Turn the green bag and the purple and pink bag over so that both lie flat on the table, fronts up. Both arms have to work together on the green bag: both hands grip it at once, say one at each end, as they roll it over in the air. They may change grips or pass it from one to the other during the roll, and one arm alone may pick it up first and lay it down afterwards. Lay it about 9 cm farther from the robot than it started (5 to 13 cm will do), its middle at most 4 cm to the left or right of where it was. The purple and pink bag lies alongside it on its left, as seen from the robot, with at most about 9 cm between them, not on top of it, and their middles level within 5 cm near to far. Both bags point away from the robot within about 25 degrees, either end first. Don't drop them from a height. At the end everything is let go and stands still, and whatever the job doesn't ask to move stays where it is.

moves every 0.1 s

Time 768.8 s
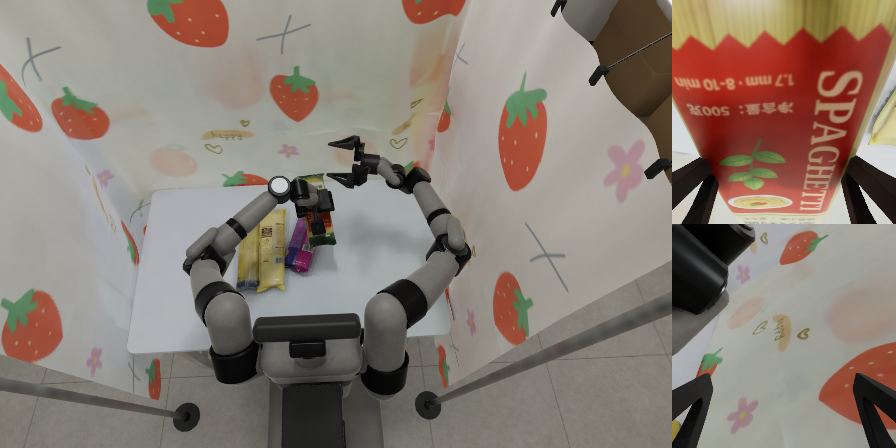C561 R497731431401503514504413548090e568716350 L488792423506598521402510483074e422733351

R508500503501500493500 L524509506503504502490
R509501504501501493500 L527509505502505501490
R509502503501500491500 L525514511503504503490
R512503504501500489500 L529519513503504504490
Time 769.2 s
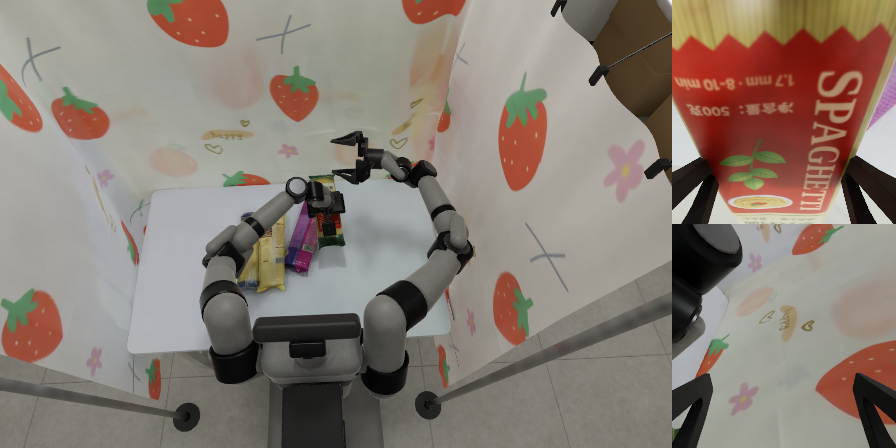C561 R500730433402512515496411546090e568713350 L496799427502597522401505488074e433735354

R509501503501501493500 L525509505502504501490
R508501503501501493500 L526510504502504501490
R510503503501500490500 L524518509503504502490
R511502504501500489500 L526525509502504503490
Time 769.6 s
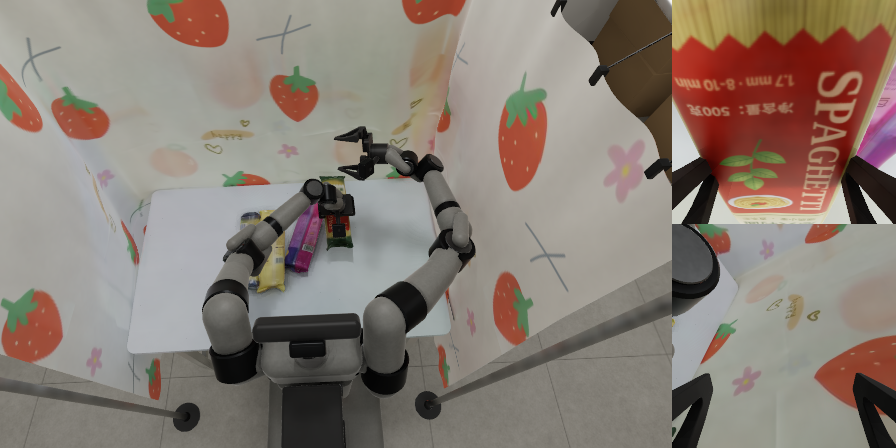C561 R503728434404521516488411544090e568710350 L503807430499597524400501491074e446735357

R507501503501500493500 L521512504501504501490
R507502502501500493500 L519513502502503500490
R510504503501500490500 L515522505502502500490
R511503504501500490500 L510529502
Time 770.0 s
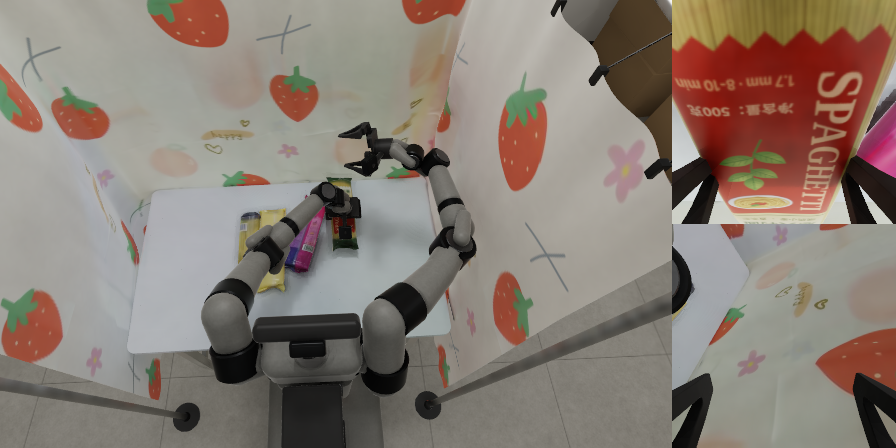C561 R507728436406530518480412542090e568707350 L508815432498597525400499493074e458734357

R508499503502500492500 L509525498
R505501501501499492500 L511519498501503499490
R504504500500499494500 L510510497501503499518
R502504500500500497500 L505507494499502500518
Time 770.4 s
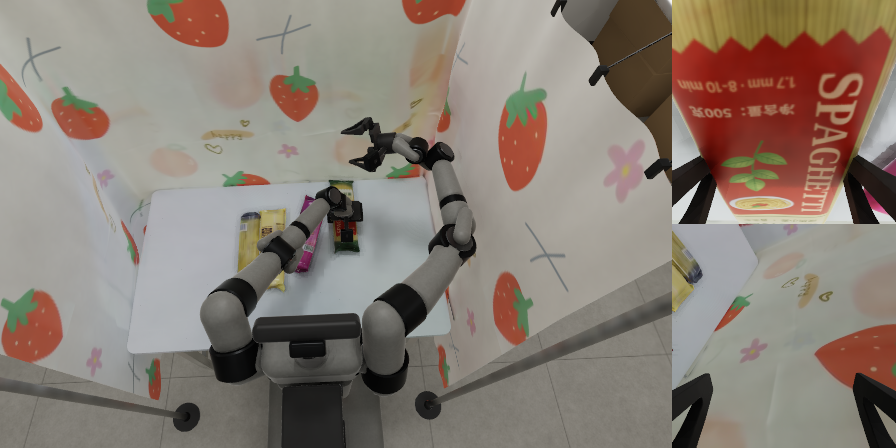C561 R509726437408535519474412541090e567705350 L510820433499596527400500495082e465735357

R500506499 L501505496499501500513
R500506499 L499505497
R500504499 L498505497
R500504499 L498505498
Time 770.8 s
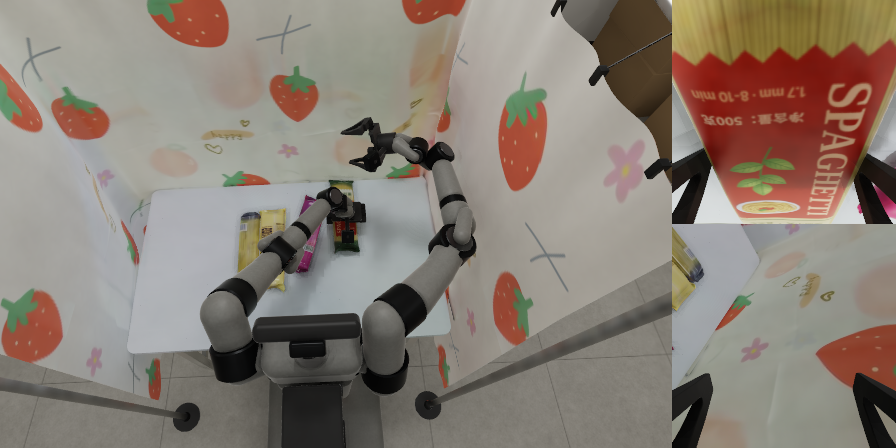C561 R509726437409536519474412540090e567705350 L511820433499596527400500496089e465735357

R500503500 L499504498
L499497497
R501502500 L499491496
L496480501
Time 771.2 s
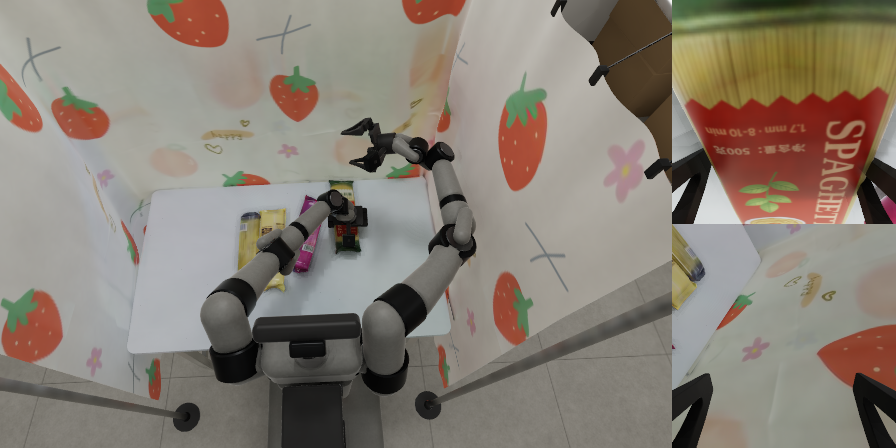C561 R509727437409537519473413540090e567705350 L513820429501597524400502497090e462734357

L494472502e478485504
L488467499502501501500e467484504
L479465498502502502500
L476474501502501502500
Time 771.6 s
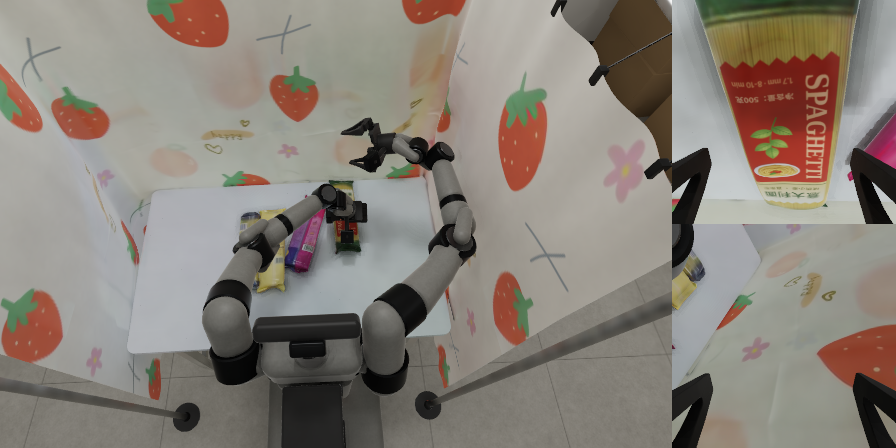C561 R509727437409537519473413540090e567705350 L510808427503597525400503500090e450730358

L467489502502504502500
L463496499501507501500
L459498497500508501500
L460495499500507501500
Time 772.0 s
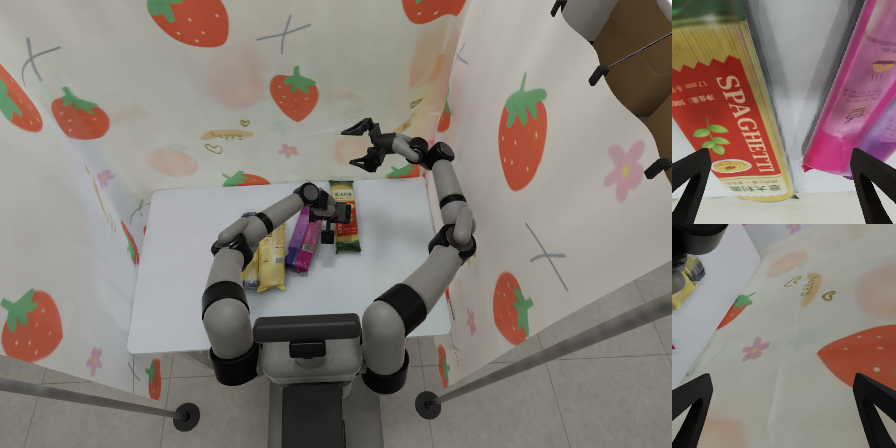C561 R509727437409537519473413540090e567705350 L496807425503597525400501509090e438727356

L466494498501508501500
L470496499501507501500
L474497500501505501500
L479497500501504501500
